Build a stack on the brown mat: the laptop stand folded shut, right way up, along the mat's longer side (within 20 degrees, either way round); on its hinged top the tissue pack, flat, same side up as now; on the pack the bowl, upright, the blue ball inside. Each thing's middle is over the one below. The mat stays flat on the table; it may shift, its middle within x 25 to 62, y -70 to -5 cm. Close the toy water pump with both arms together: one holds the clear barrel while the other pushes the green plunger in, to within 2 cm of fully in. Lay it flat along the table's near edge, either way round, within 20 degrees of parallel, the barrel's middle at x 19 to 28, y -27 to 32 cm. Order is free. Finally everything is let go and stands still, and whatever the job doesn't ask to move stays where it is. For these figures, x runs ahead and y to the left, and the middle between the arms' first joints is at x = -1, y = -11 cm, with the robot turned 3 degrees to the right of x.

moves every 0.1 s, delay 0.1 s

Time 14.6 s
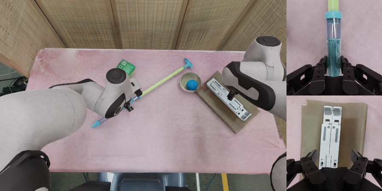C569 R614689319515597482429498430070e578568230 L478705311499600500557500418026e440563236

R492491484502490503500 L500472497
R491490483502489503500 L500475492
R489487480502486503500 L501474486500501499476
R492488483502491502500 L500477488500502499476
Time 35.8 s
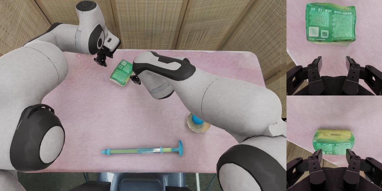C569 R488686348440573533451499413050e558575244 L454685366501600500452500412050e434580255

L497498507
L497498505
L497498502
L498498500
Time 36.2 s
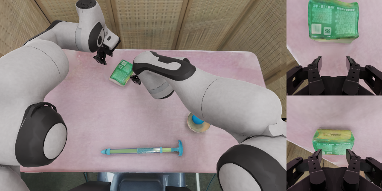C569 R488686348440573533451499413050e558575244 L453685368501600500451500413050e434582257

L499498500
L499498500
L499498500
hold
hold
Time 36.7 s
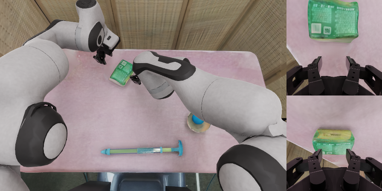C569 R488686348440573533451499413050e558576245 L453684368500600500451500413050e434583257

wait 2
R501510500 L501510500500501501500
R502521499500502500500 L503521500
R502533499 L504533501500502500500
R501535500 L503536502
R500527503 L500528502
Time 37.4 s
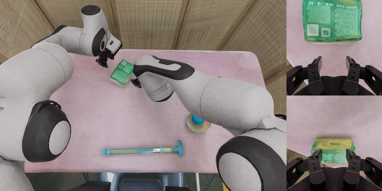C569 R489696347441574534450499414050e559580248 L454694368500600499450499413050e435586259

R500521503 L500521502
R496514504 L503514500
R493511505 L506512498
R490506507 L509506496
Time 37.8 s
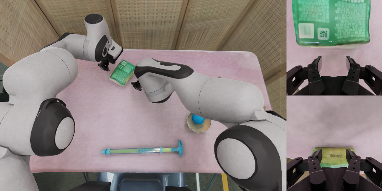C569 R488704348441573534450499414050e561587252 L455702367500600499450499414050e435589261

R489503508 L510502495
R489501508 L510499494
R489501509 L511500493
R493502505 L506501496
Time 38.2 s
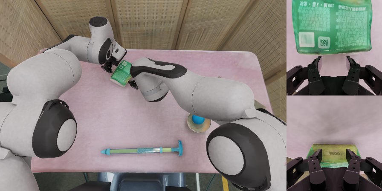C569 R484704351441573534450500414050e558589254 L459703365500600499450499414050e437589261

R497502503 L503501498
R499494502 L502493499
R498486502 L502485499
R498477501 L502477498
